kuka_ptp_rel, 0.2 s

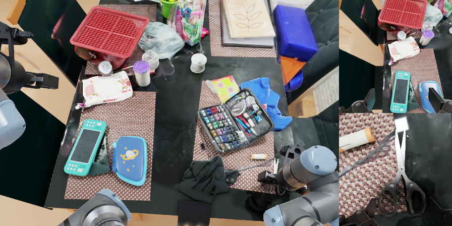R joints -67 -70 -158 -41 92 36, 254 -341 7, 1 3 -100, -23 -97 -4, 87. L joints -45 -54 -110 -86 71 42, 372 368 409, 45 -1 -89, -1 -100 1, 88. Camera -1 12 978, 48 3 -88, 6 -100 0

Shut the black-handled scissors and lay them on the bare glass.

R: GRIP(47.2)
